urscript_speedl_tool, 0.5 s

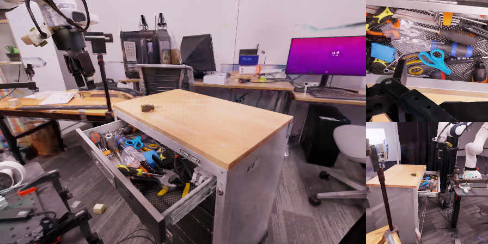R -301 124 559, 11 99 2, -72 6 69, 83. Camera 280, -1 40 92, 100 2 0

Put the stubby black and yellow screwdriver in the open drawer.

speedl(in_tool([-0.239, 0.049, 0.081, -0.07, 0.10, 0.20]), a=5)
rq_move(0)
